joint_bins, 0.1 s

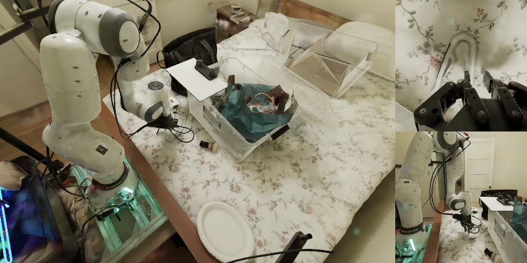R joints 25 26 1 -156 8 184 -25, 351 162 26, 5 2 -100, -69 73 -2, 30. Camera 88 -426 901, 36 43 -83, 77 -64 0

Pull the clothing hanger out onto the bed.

128 130 128 129 128 129 128 86
